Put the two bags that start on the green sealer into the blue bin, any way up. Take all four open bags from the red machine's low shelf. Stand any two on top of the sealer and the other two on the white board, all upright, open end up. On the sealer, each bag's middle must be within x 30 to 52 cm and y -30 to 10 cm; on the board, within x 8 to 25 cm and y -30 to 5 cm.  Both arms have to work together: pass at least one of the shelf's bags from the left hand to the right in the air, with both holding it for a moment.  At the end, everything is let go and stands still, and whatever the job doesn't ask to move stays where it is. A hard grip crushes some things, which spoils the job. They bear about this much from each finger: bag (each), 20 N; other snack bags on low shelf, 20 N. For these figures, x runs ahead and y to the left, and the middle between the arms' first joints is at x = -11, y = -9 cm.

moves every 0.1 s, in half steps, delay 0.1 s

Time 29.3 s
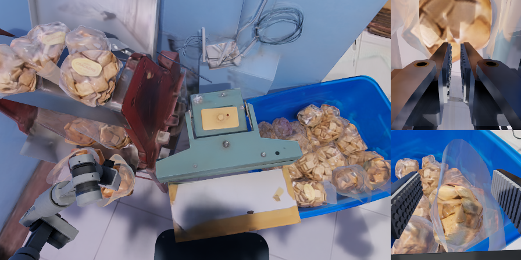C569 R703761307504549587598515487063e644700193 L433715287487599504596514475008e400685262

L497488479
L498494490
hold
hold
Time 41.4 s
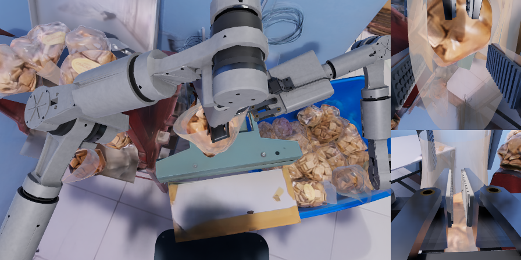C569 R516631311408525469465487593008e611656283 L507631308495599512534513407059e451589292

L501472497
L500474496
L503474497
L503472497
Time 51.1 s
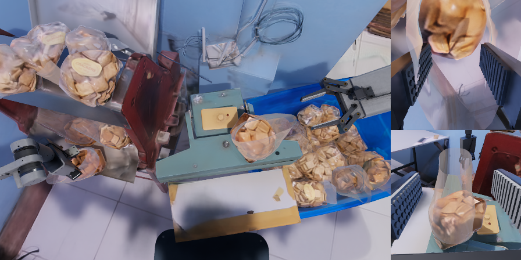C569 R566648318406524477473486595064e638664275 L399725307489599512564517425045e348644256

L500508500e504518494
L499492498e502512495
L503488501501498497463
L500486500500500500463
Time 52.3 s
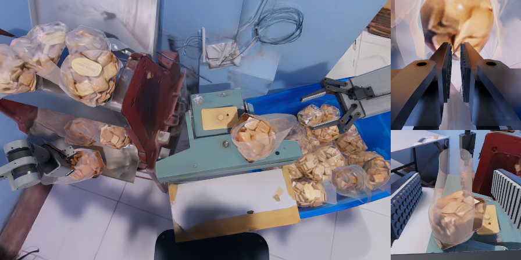C569 R566648318406524477473486595064e638664275 L398718304488598513563518424008e347644254

L497478484
L497488493
hold
hold
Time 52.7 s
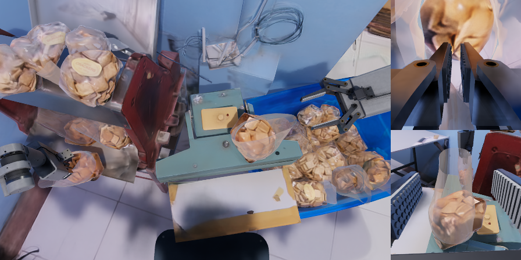C569 R566648318406524477473486595064e638664275 L399715302489599513563517424008e347643254

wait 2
L509496496497504499500e505502506
L536486488491516495500e516510521
L569470477485534492500e533516538
L598454464479552488500e548522555
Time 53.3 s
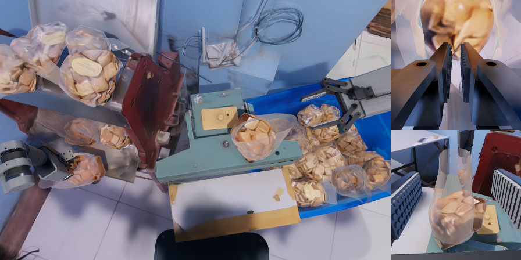C569 R566648318406524477473486595064e638664275 L403713300491599509556512418008e349644257

L610440451477568484500e562520568
L610424442479584483500e574516574
L598412435480594485500e585510579
L579410437484600485500e591500577
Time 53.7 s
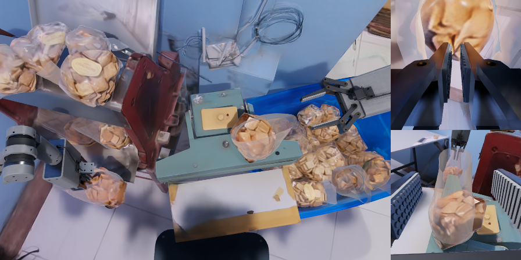C569 R566648318406524477473486595064e638664275 L427697285502599489492489401008e365648273

L557412443490602487500e590492571
L535422451493596490500e586488562
L520434467497582493500e576484549
L509452481498562496500e558484535
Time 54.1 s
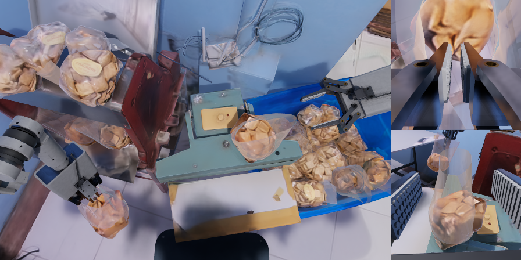C569 R566648318406524477473486595064e638664275 L434682274499598481433485427008e380647285

L506474493501538497500e536490521
L504490498502514499500e514496507
hold
hold
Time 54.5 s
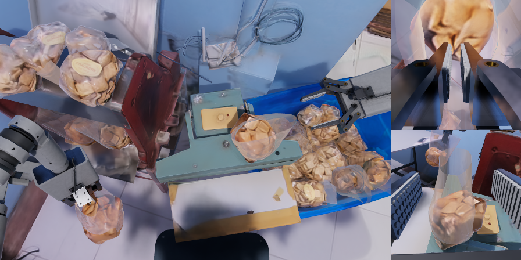C569 R566648318406524477473486595064e638664275 L435676273496598482417486446008e389645289

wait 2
L519500502499500498500e511498504
L571496507497500493500e544492519
L636492512497502488500e589478536
L689490514499504487500e630462543
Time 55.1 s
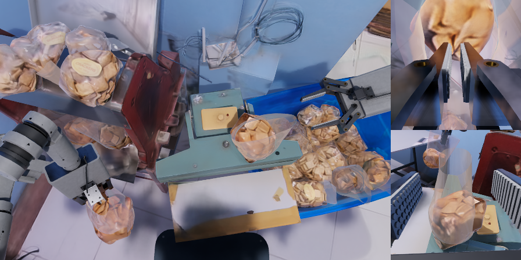C569 R566648318406524477473486595064e638664275 L447676274499598480417489446008e396643292

L727492509503506488500e661446538
L746496503513508490500e678430523
L746502498523508492500e687420504
L735510497530508493500e679418481
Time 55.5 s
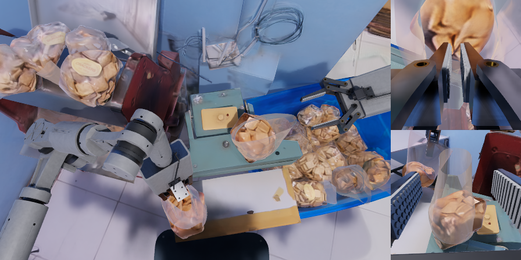C569 R566648318406524477473486595064e638664275 L504675276510599488414502448008e433630297

L709514498534510493500e661424463
L672514500534510493500e633436454
L626510501531508495500e597452457
L572504502521506497500e557470471
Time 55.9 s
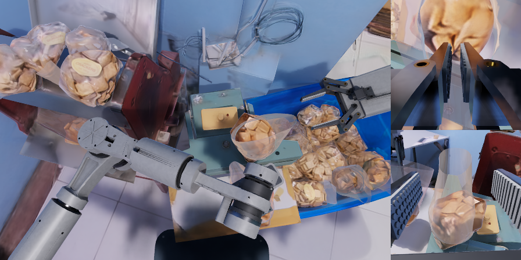C569 R566648318406524477473486595064e638664275 L542678276516598511412519457008e460617291

L525500502506502499500e521488488
L504498500
hold
hold
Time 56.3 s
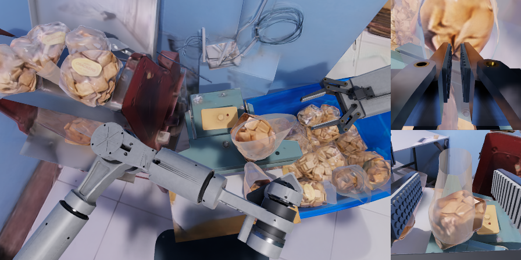C569 R566648318406524477473486595064e638664275 L546678276516598514412520458008e466615288

hold
L500514500e500510500
L500540500e496526502
L497546499e496528500
L497524499e498514501
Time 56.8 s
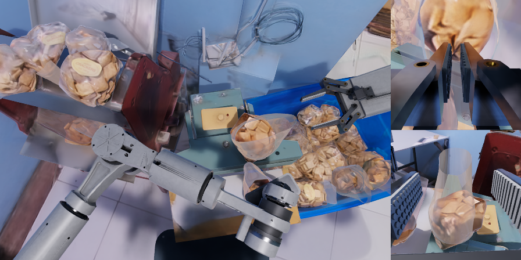C569 R566648318406524477473486595064e638664275 L545683277516598514412521458008e465617289

L500506500
hold
hold
hold
L500498500500500500540
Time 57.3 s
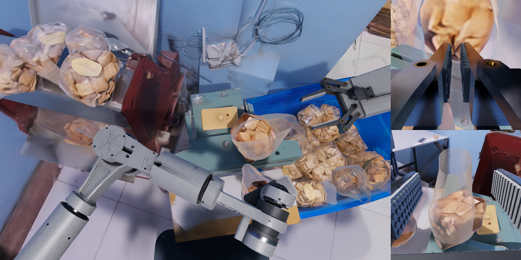C569 R566648318406524477473486595064e638664275 L545685277516598514412520458008e465618289

L500496500500500500540
L497486499500500500540
L496476495500500500528e495456504
L496472495502500499515e495448504
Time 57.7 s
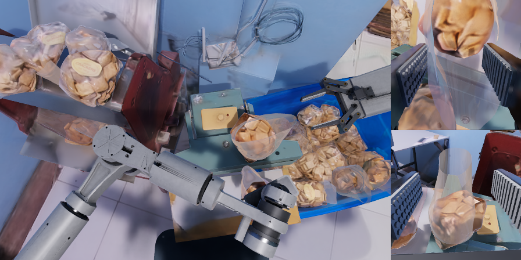C569 R566648318406524477473486595064e638664275 L545683275516598513411520458057e465616289

L495470503503500501508
L495472498
L497474497
L497474497e494460501
